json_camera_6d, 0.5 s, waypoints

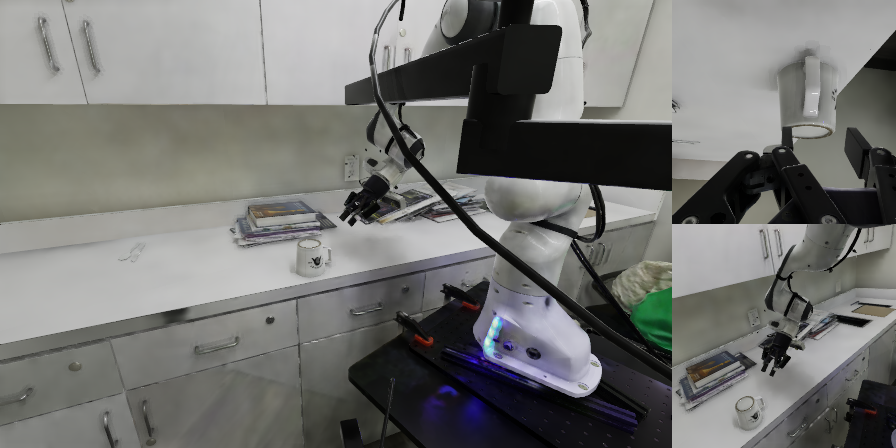R 35 -13 988, -67 74 -12, 50 32 -80, 45. Camera 466, 0 -94 -34
{"arm": {"position": [0.035, -0.013, 0.988], "rotation": [0.551, 0.594, 0.586, 0.502, 0.325, -0.802], "gripper": 0.045}}

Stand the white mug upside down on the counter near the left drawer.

{"arm": {"position": [0.042, -0.008, 0.987], "rotation": [0.575, 0.581, 0.576, 0.510, 0.295, -0.808], "gripper": 0.044}}
